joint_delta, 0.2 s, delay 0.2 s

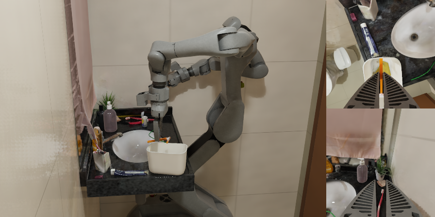R joints -146 3 10 -167 -1 -36 9, 390 -278 213, 93 -3 -37, 1 -100 9, 24. L joints -44 70 137 -107 -136 72 35, 407 338 166, 2 -1 -100, -34 -94 0, 7. Camera 534 1786 836, -10 -93 -34, -99 10 0

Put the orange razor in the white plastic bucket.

R500500500500500500500501 L485593550419524464554493
